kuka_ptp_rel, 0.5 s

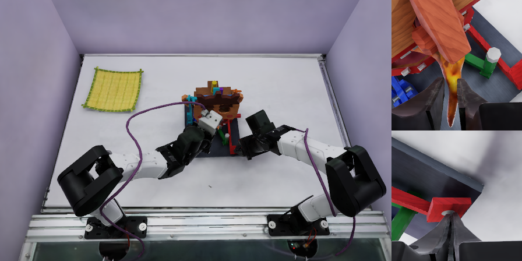R joints 28 84 44 -26 0 98, 264 -122 39, 34 18 -92, -87 -31 -38, 0. L joints -54 89 40 29 -17 -3, 295 -16 117, 76 -55 -34, -60 -80 -5, 14. Camera -164 54 954, 49 -2 -87, -2 -100 1

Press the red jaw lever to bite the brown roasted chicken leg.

L: PTP_REL {A1 0.00, A2 -0.03, A3 0.12, A4 -0.14, A5 -0.02, A6 0.00}
L: GRIP(0.0)
